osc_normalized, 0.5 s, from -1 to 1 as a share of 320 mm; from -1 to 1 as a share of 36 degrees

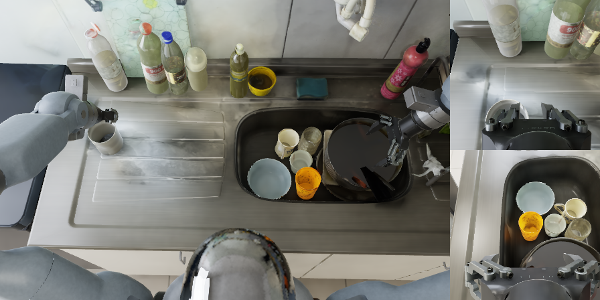R 443 -355 316, -6 40 -92, 100 0 -6, 102. L 544 386 309, 50 0 -86, -1 -100 -1, 35. Camera -1 3 1209, 44 4 -90, 4 -100 -3

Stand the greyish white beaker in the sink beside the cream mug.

[0.000, 0.000, 0.000, 0.000, 0.000, 0.000, -1.00, -0.010, 0.005, -0.036, -0.011, -0.001, 0.015, 0.33]
